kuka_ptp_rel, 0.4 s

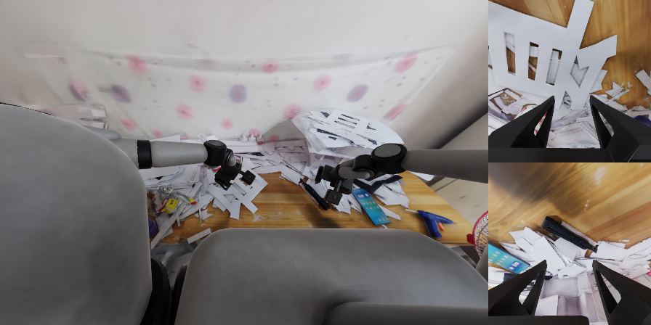R joints -60 81 -81 -115 -48 -17 -44, 397 -292 109, 22 -5 -97, 49 87 7, 77. L joints -59 51 -80 -118 -19 36 -67, 418 122 96, 0 4 -100, -91 42 2, 59. Torso joints 600. Base. Camera 62 58 588, 70 0 -71, 0 -100 1

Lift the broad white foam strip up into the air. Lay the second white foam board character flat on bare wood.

R: PTP_REL {A1 1.51, A2 -1.57, A3 2.29, A4 7.11, A5 -16.55, A6 -11.72, A7 13.22}
L: PTP_REL {A1 0.10, A2 -5.32, A3 1.09, A4 6.60, A5 -3.48, A6 -7.96, A7 -1.69}
L: GRIP(50.1)
